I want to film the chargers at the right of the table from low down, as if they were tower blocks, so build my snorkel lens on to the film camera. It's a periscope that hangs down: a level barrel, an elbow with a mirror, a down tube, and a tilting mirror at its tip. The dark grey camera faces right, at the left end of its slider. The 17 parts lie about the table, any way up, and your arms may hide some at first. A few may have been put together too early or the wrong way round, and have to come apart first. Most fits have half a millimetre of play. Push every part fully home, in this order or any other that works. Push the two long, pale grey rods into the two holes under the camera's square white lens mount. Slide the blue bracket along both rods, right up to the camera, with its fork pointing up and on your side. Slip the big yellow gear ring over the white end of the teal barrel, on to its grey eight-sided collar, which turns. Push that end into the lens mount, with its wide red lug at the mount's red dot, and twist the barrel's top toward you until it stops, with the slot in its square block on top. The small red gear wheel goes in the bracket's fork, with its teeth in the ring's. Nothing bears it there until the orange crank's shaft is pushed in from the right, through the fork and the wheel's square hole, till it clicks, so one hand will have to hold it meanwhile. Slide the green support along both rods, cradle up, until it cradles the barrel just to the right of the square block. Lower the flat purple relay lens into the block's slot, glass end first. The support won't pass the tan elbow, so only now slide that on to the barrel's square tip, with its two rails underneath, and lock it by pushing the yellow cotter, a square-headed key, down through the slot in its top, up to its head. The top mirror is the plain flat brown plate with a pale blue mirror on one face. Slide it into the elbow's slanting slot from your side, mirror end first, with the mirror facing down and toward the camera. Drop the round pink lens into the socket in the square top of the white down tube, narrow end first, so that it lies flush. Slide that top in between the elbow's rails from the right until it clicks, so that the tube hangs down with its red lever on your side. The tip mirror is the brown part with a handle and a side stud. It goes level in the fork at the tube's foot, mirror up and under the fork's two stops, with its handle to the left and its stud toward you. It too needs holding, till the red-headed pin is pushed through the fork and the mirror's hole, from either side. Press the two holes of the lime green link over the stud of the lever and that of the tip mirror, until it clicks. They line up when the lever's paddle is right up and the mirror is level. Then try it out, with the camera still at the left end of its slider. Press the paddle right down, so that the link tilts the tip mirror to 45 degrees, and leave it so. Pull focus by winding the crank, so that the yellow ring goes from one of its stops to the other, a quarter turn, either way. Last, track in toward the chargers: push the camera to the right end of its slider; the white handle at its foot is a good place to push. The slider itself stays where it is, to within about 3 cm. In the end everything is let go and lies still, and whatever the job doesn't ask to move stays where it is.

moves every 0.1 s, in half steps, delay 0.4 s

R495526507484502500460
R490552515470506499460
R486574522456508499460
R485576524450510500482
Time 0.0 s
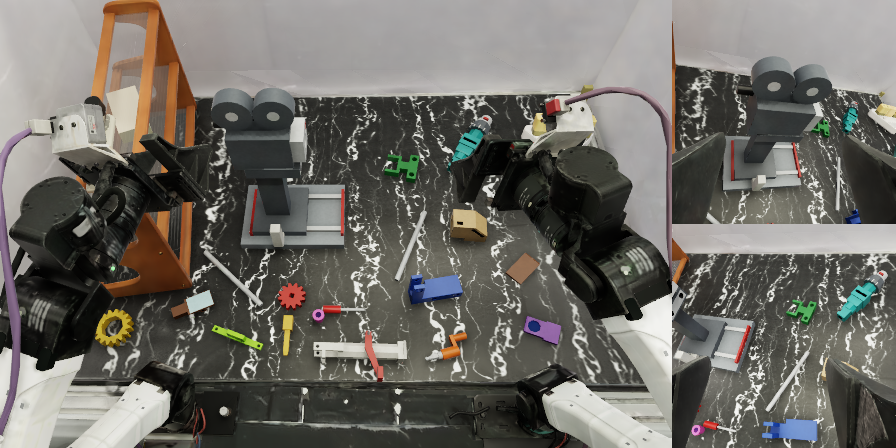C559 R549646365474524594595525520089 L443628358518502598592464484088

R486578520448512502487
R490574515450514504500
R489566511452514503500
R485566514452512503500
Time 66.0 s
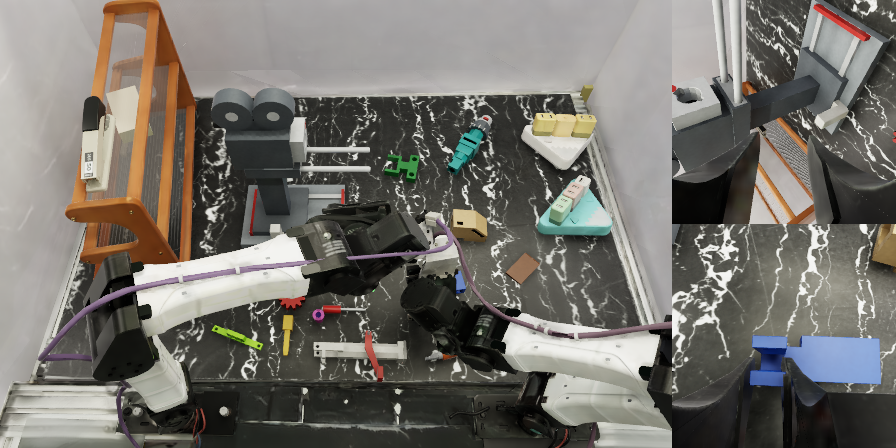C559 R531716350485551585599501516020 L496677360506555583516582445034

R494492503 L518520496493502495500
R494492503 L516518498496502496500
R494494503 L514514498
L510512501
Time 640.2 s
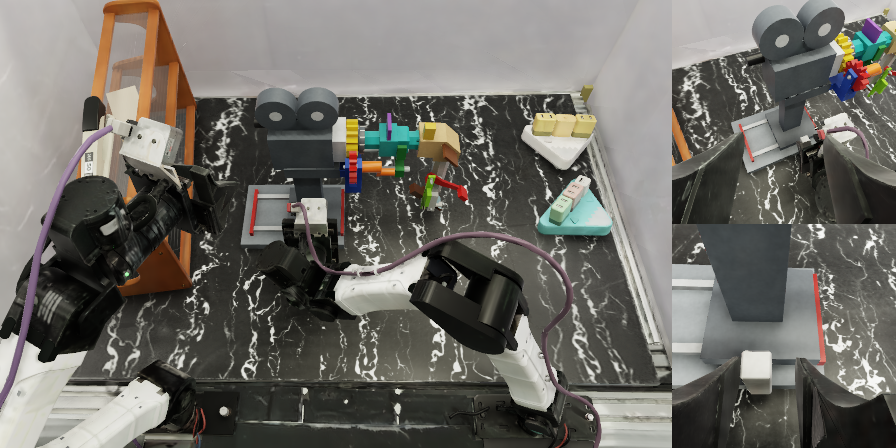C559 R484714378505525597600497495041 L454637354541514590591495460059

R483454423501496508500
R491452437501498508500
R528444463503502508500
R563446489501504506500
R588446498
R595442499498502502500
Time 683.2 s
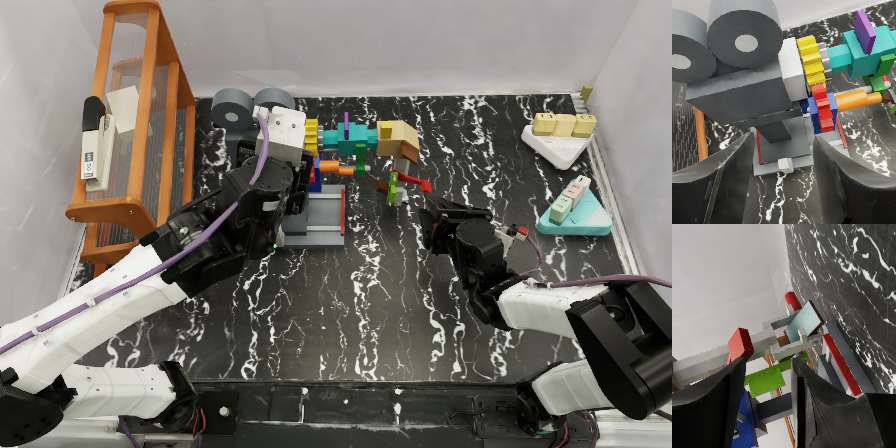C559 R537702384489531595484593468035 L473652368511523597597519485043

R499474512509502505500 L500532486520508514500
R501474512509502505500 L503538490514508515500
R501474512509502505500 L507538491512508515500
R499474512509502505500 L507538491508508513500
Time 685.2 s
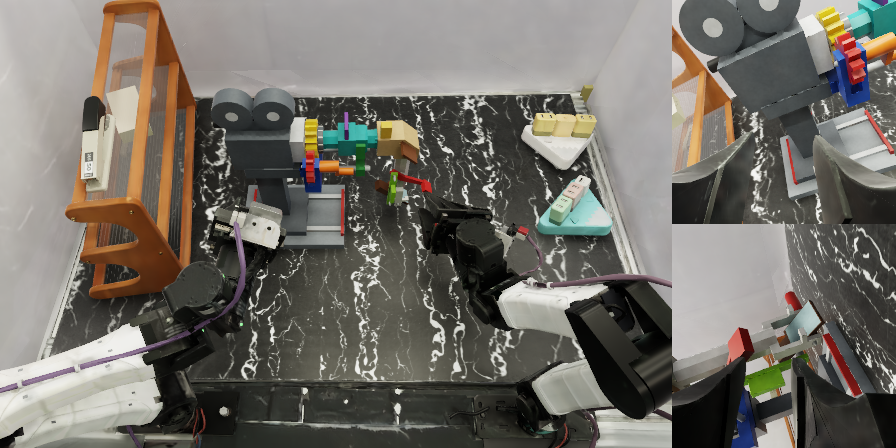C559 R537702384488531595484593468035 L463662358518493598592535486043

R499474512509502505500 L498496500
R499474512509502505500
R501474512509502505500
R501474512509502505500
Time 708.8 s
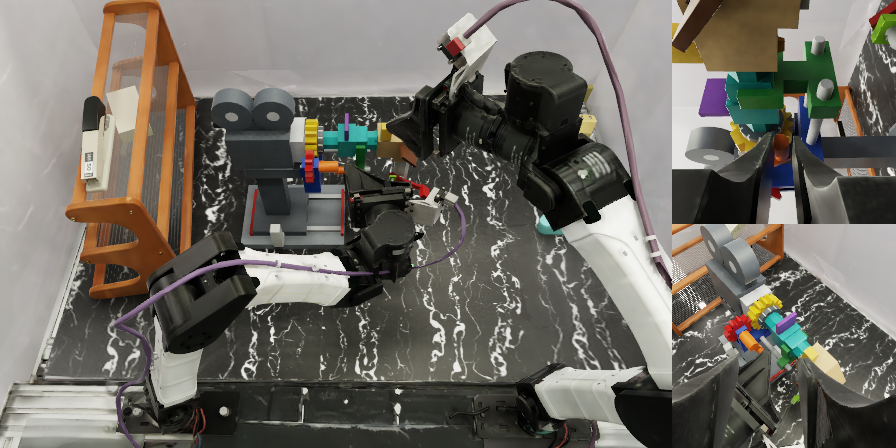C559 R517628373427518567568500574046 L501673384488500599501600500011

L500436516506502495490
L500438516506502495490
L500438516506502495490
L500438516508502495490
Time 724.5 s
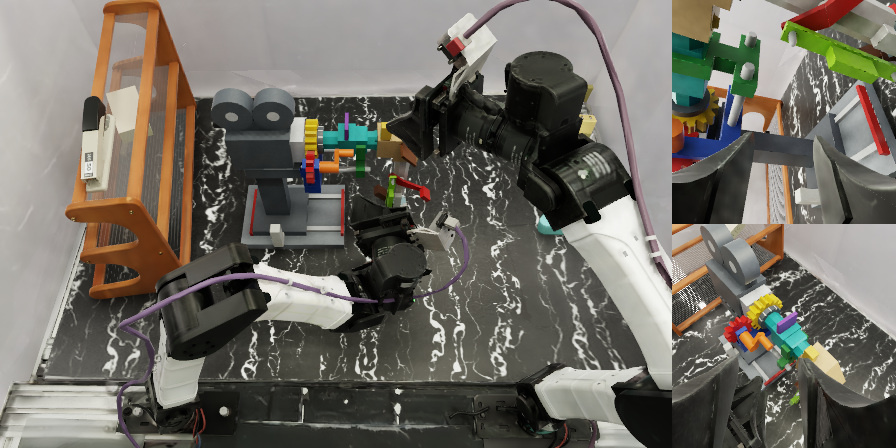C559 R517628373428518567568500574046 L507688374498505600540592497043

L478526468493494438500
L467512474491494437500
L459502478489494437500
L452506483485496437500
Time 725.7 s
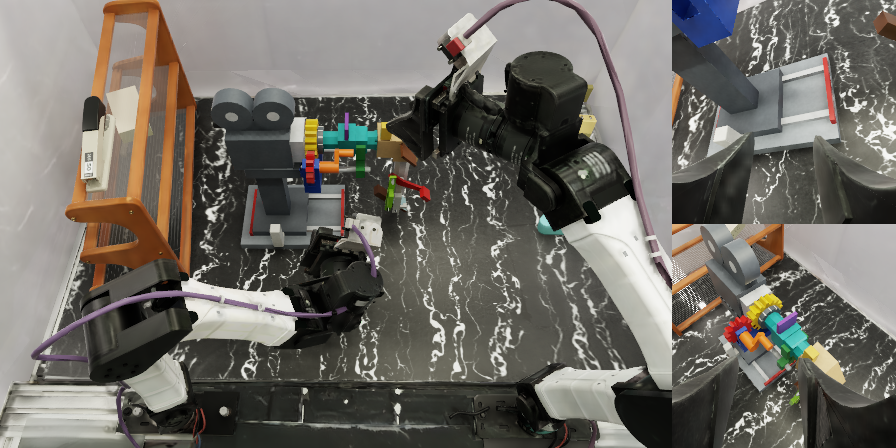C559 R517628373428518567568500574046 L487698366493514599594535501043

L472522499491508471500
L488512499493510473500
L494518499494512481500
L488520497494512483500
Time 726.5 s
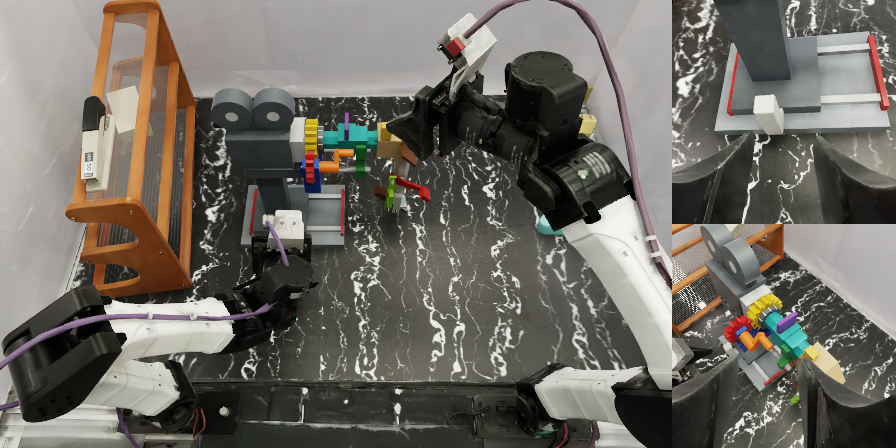C559 R517628373428518567568500574046 L467705366495524597599511503043

L506504499499510488500
L506502499499510488500
L510500499499510488500
L514500500499510490500
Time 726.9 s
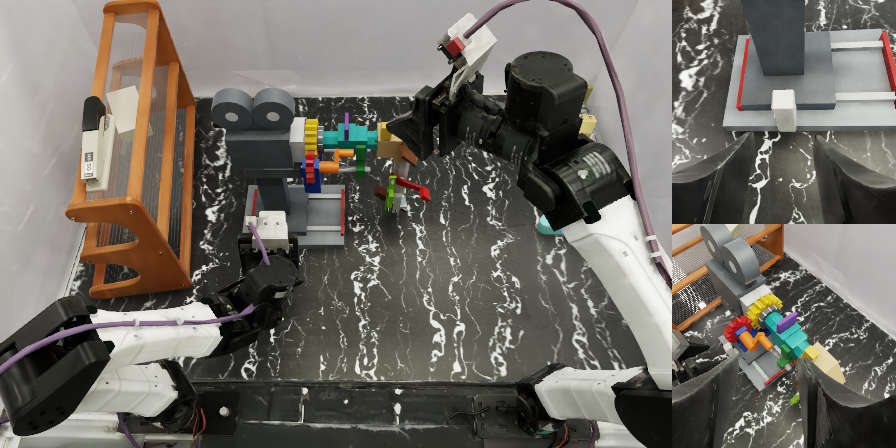C559 R517628373428518567568500574046 L463706367496525597600506503043

L520502500499510492500
L522502500499510492500
L522500500499510492500
L522500500499508494500
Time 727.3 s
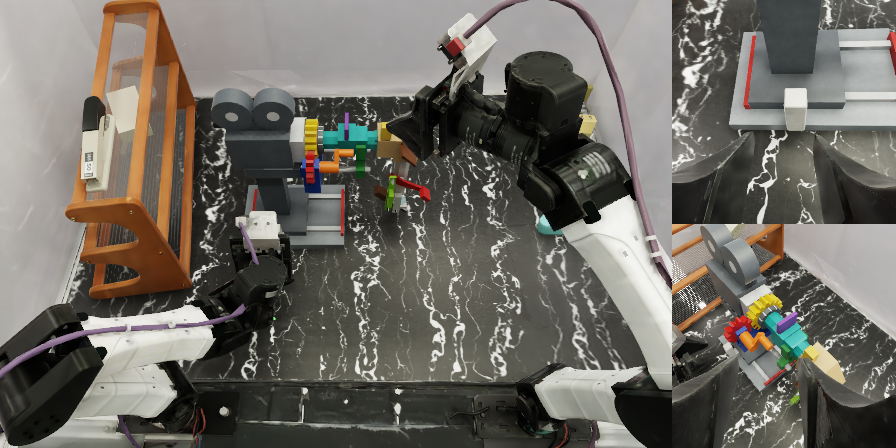C559 R517628373428518567568500574046 L460707367496525597600504503043

L522500500499508494500
L520500498499508494500
L516500500500506496500
L510500499
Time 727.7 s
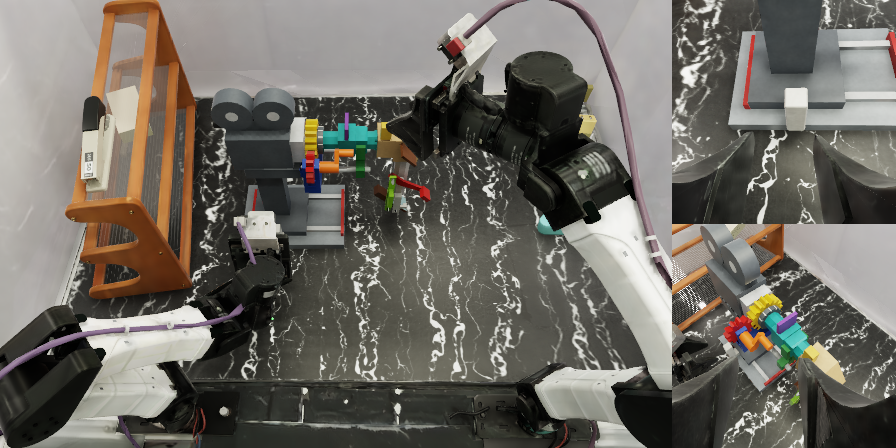C559 R517628373428518567568500574046 L460707367497526597600503502043

L506500499
hold
hold
hold
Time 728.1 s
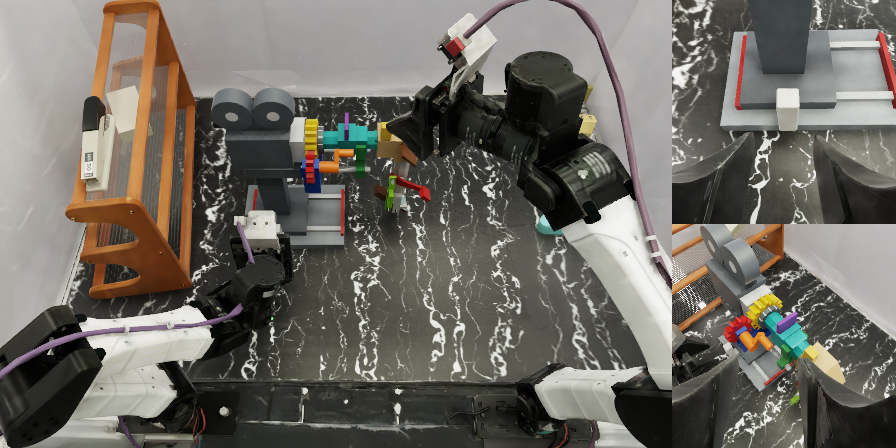C559 R517628373428518567568500574046 L462707367500526597600500500043

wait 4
L502504514
L503510526
L502512538
L503506544
L504490538506502495500
L510484537507502493500
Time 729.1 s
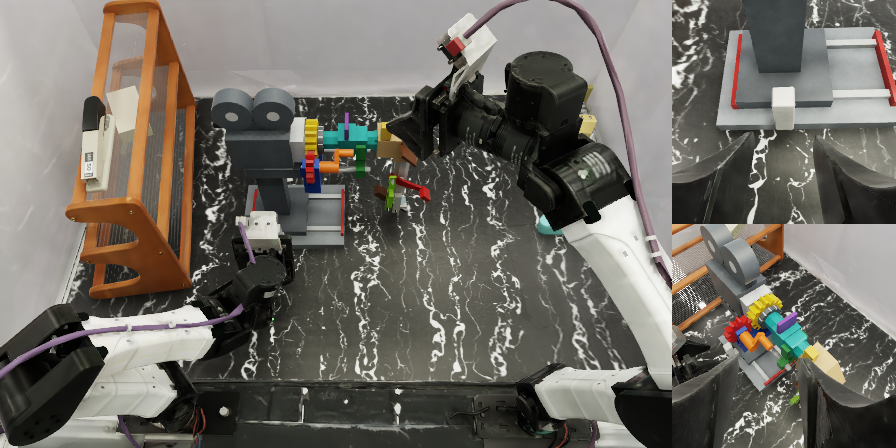C559 R517628373428518567568500574046 L463708367501526596600500499043

L510480535509502495500
L508484535508502497500
L504486534508502497500
L504484534508502497500
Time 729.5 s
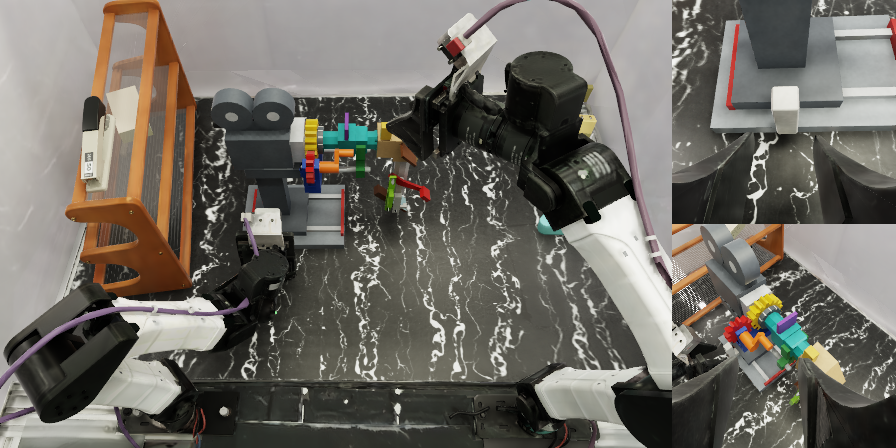C559 R517628373428518567568500574046 L462713371500529596600502499043

L504484534508500497500
L506486534506500497500
L505482528506500499500
L502480522506500499500
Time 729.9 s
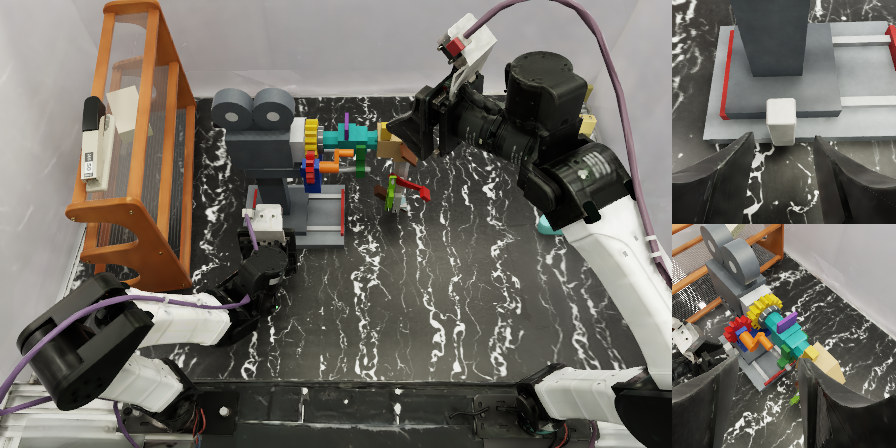C559 R517628373428518567568500574046 L463714374501528596600500499043

L502480516506500499500
L500482516
L500482514
L500482514
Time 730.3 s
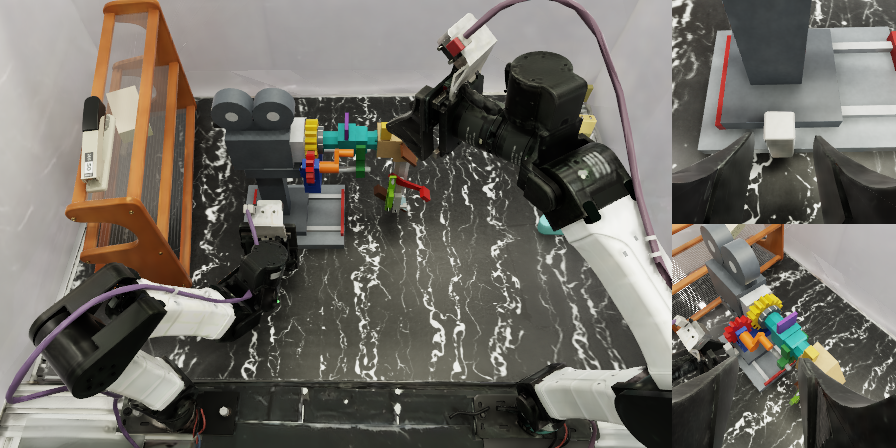C559 R517628373428518567568500574046 L463715376501528596600500499043

L499486512
L501490508
L500496504
hold
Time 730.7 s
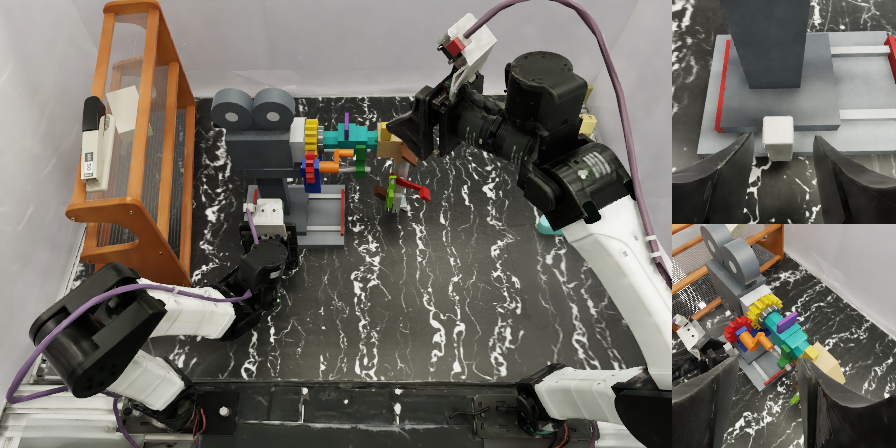C559 R517628373428518567568500574046 L464714377501527596600500499043

hold
hold
L500502500500500500460
L500502500500500500460
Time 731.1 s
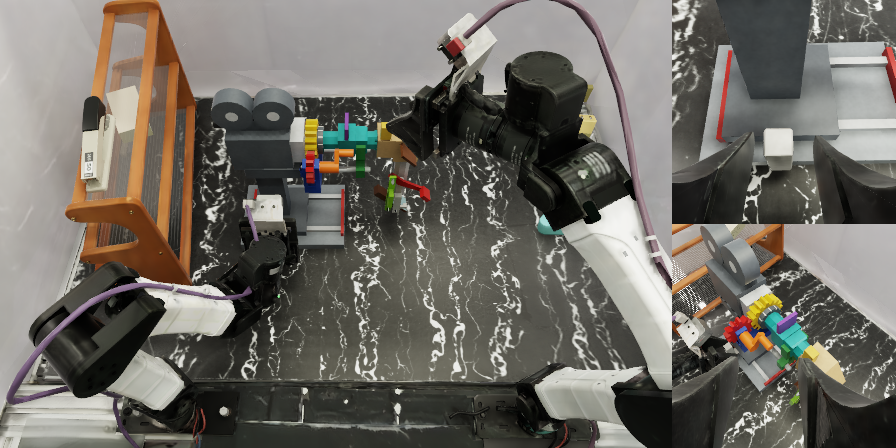C559 R517628373428518567568500574046 L464712378501525597600500499043

L500500500500500500470
L502500500500502498481
L502500500500502498481
L500500500500502498481
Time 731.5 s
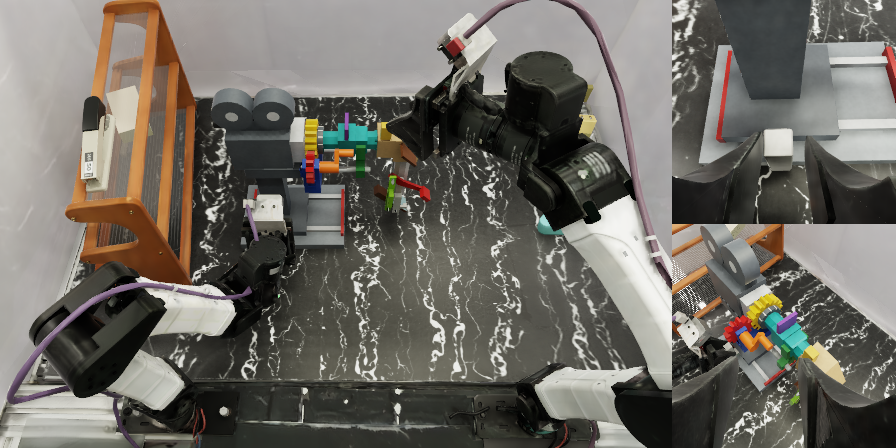C559 R517628373428518567568500574046 L463712378501525597600500499025

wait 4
L530492497501512492490
L560484493502522486490
L560484495502520486490
L586476492504530479490
L614468491505540473490
L614468491505540473490
L618468491505538473490
L620468491505536473490
L626468490503534473490
L630468489503534473490
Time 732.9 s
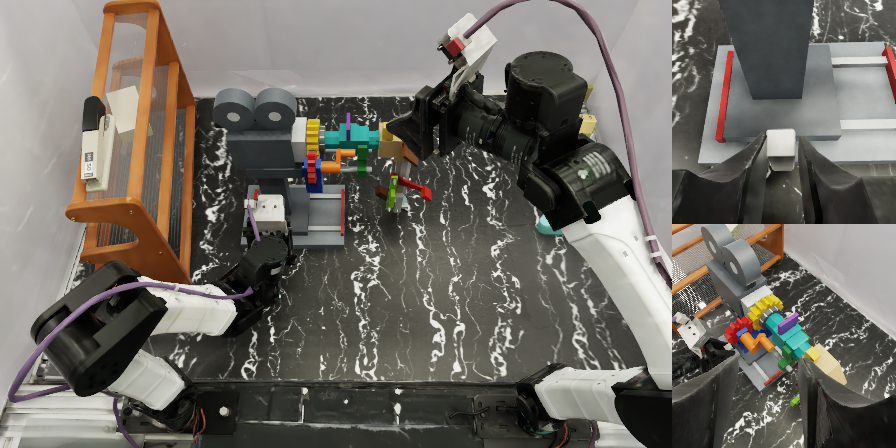C559 R517628373428518567568500574046 L464712378501525597600500499020

L627468488503534472490
L625468488503534472490
L625468488503534472490
L627468488503534472490
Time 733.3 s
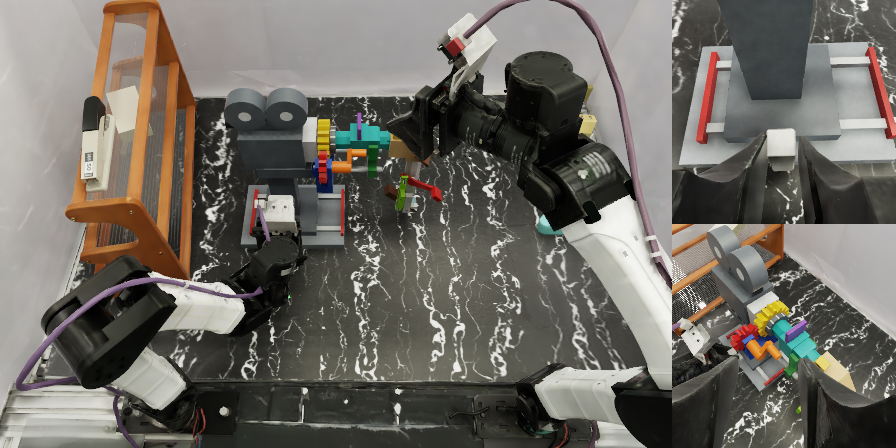C559 R517628373428518567568500574046 L469712378502525597600500498020

L615468487503534472490
L613468487503534472490
L609468486501532472490
L611466485501532472490
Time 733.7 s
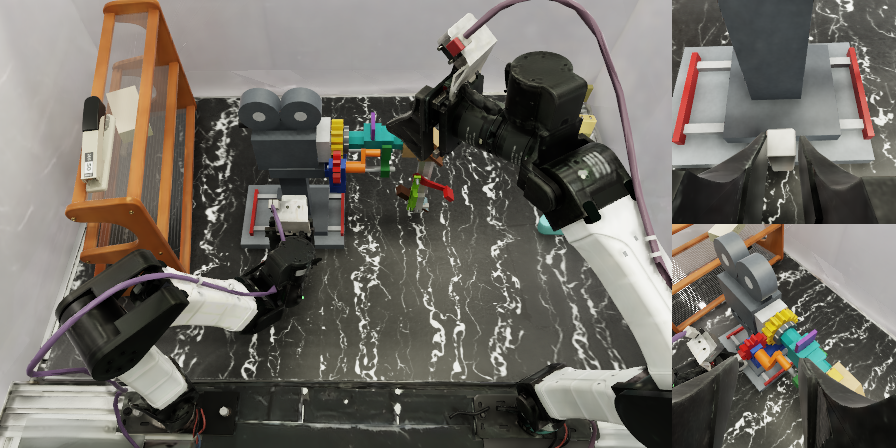C559 R517628373428518567568500574046 L475712378503525597600499497020

L607468486501532472490
L603468486503532470490
L603466486503530470490
L607466486503530470490
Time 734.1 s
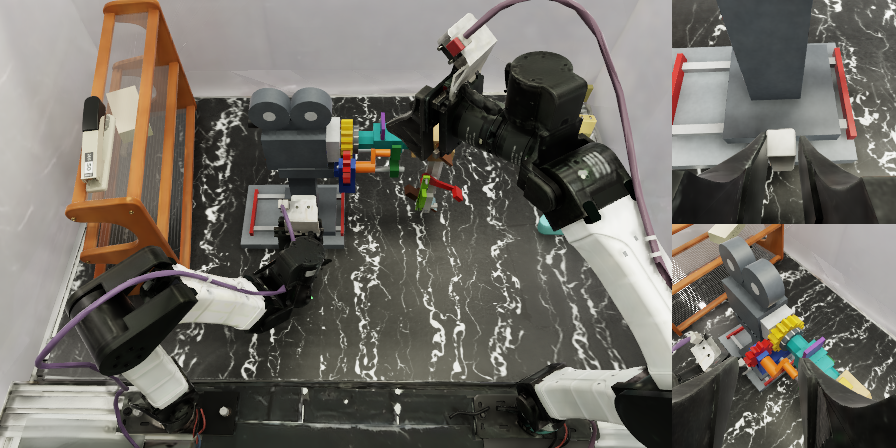C559 R517628373428518567568500574046 L479712378503525597600499497020

L609466486503530470490
L607466486503532470490
L607466484503534470490
L607466486501536470490
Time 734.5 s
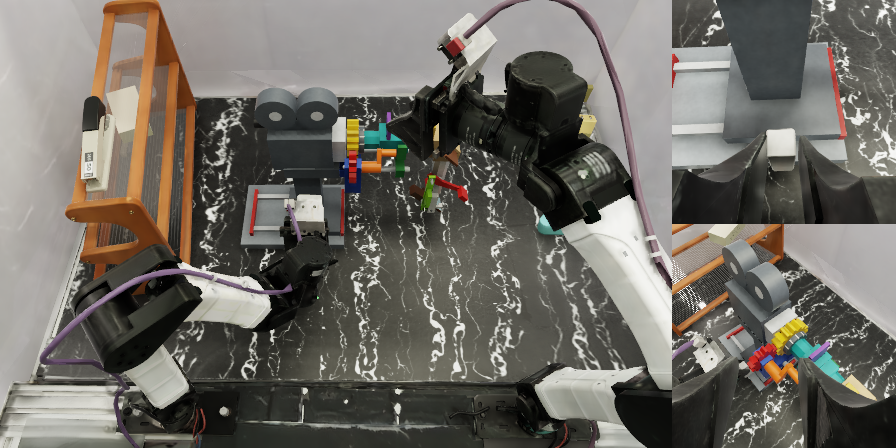C559 R517628373428518567568500574046 L481712378503525597600500497020

L607466484501536470490
L609466484501536470490
L609466484503536470490
L609466484503536470490
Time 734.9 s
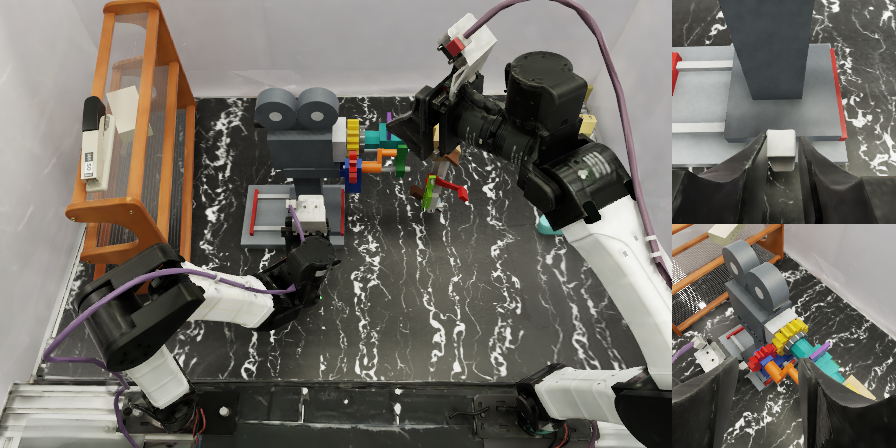C559 R517628373428518567568500574046 L481712378501525597600500499020

L607466484503536470490
L579476489502526478522
L549484492500518486522
L522494496499508494520
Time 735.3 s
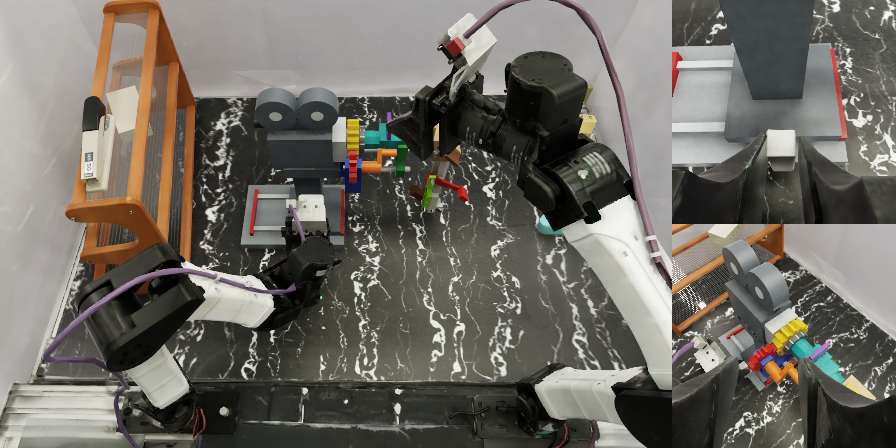C559 R517628373428518567568500574046 L481712378501525597600500499020

L476504501500492504500
L476504501500492504500
L480504498500494504500
L482498484500494504500
L484494470498494504500
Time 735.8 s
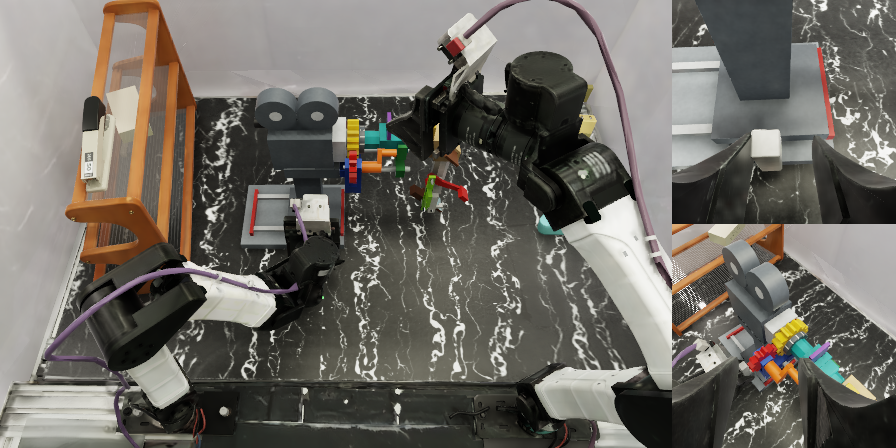C559 R517628373428518567568500574046 L483712378504526597600499496041

L483482442498494504500
L481470418498494504500
L480478428498494504500
L497462440504502502500
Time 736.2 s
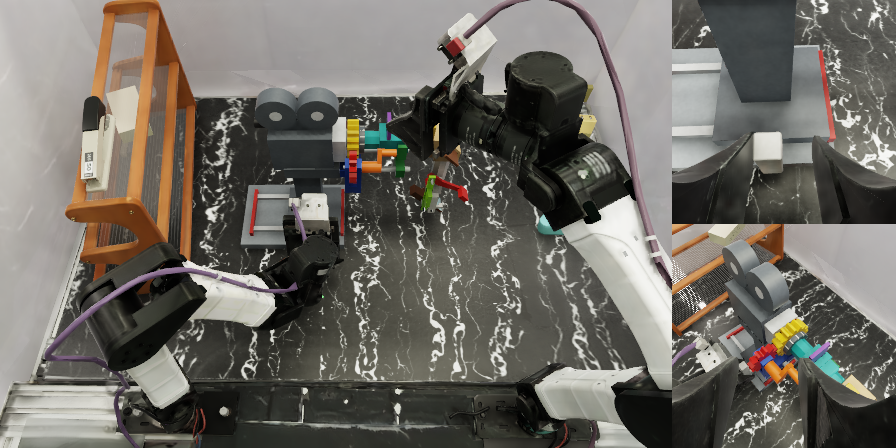C559 R517628373428518567568500574046 L483712378504525597600498497041

L507454453509506507500
L521436451513510509500
L535414450519514506500
L539400457523514505500
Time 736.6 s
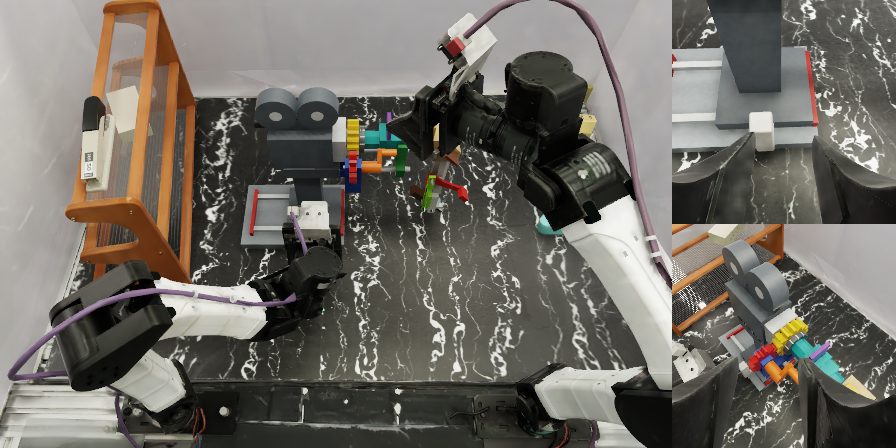C559 R517628373428518567568500574046 L485704371506523597600495495042

L542392463525516503500
L546388463526516501500
L548384462526518501500
L550380460526518499500
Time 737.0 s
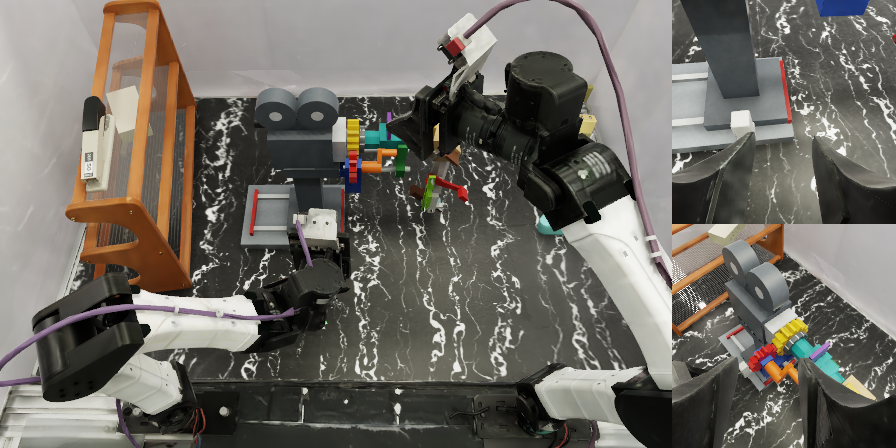C559 R517628373428518567568500574046 L491695364514516598599496486042

L550380462526518499500
L531414470520512500500
L512448481512508501500
L497480488506502503500
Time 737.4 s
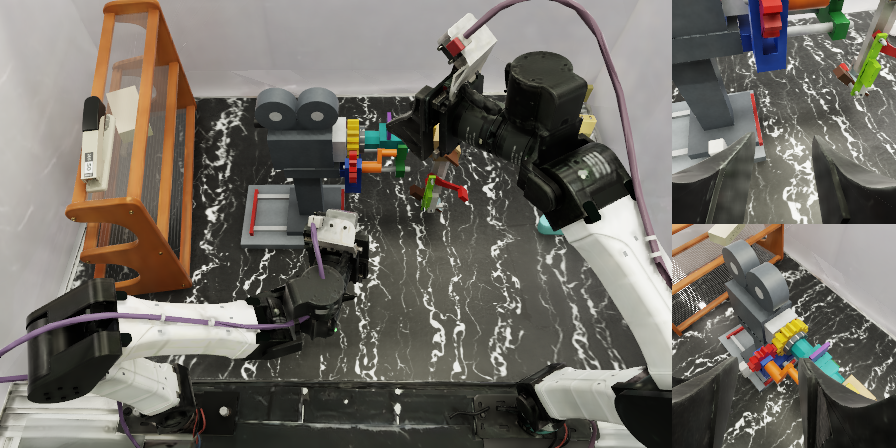C559 R517628373428518567568500574046 L500680359525505597597497475042

L495490491
L495492491
L497494490
L497496492
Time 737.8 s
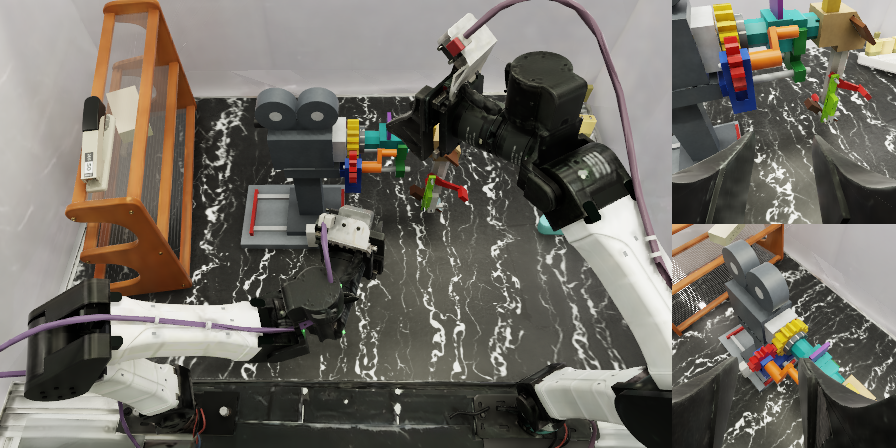C559 R517628373428518567568500574046 L506668356530495595595498470042

L495498494
L496502496
L498506498
L498508500
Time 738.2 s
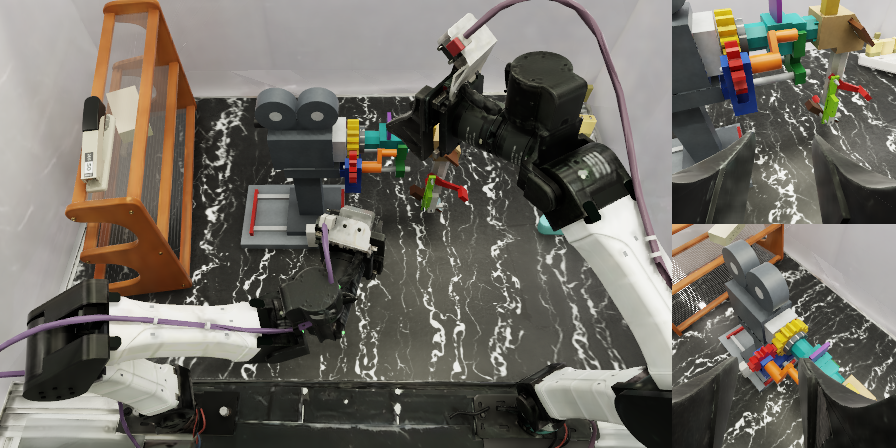C559 R517628373428518567568500574046 L506667355531494595595499469042

L498510500
L500510500
L500510500
L500510500
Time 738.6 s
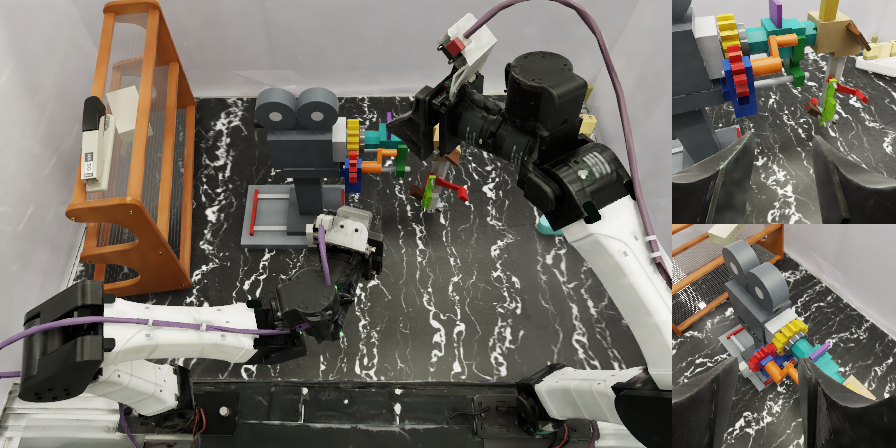C559 R517628373428518567568500574046 L505666355531494595595498469042

L500508500
L500508500
L500508500
L500506500
L500506500
L500506500
L500504500
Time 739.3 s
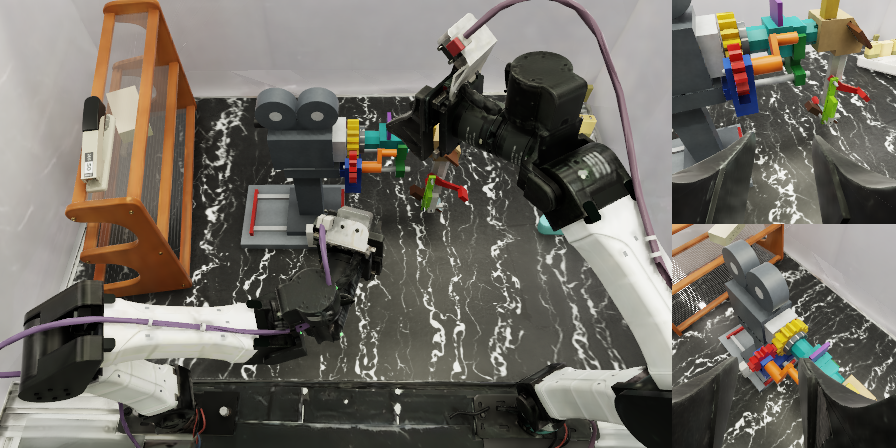C559 R517628373428518567568500574046 L505666355531494595595499469042

hold
hold
hold
hold
hold
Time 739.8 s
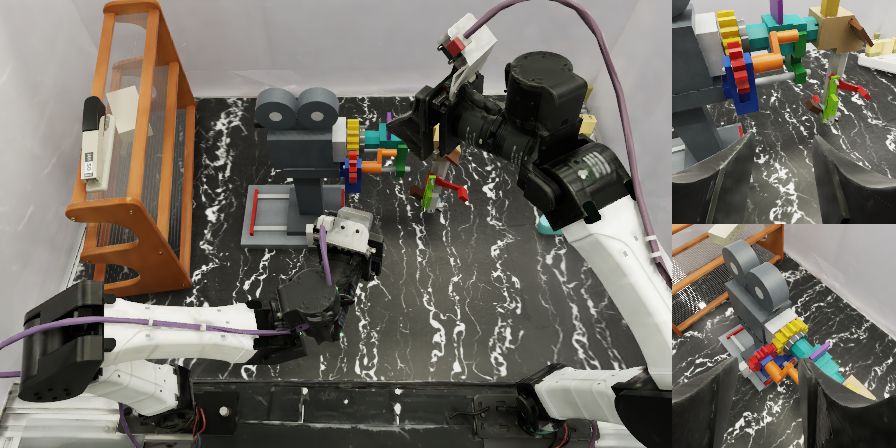C559 R517628373428518567568500574046 L505667355531494595595500469042

hold
hold
hold
hold
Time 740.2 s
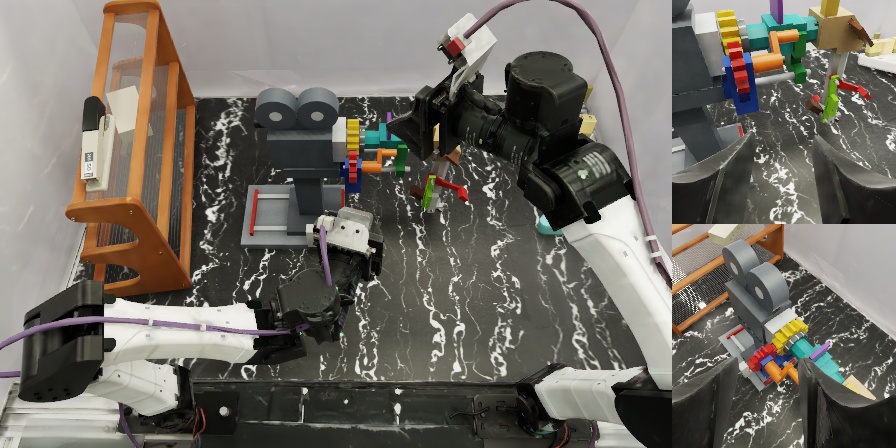C559 R517628373428518567568500574046 L505667355531494595595500469042

hold
hold
hold
hold
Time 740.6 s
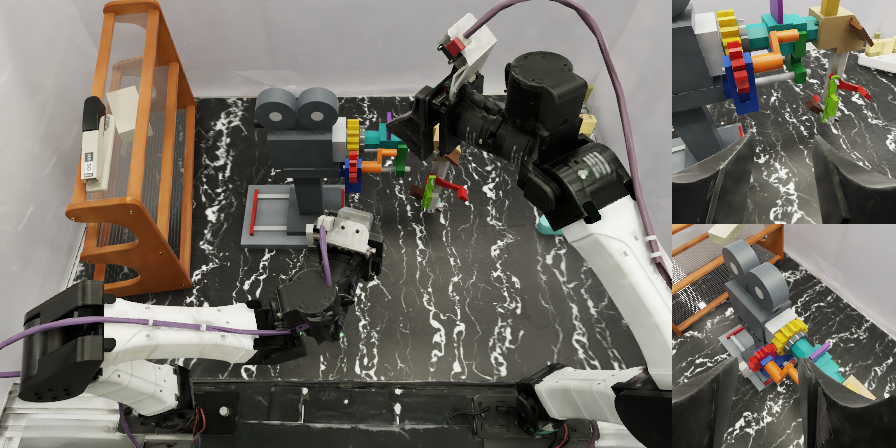C559 R517628373428518567568500574046 L505667355531494595595500469042

done
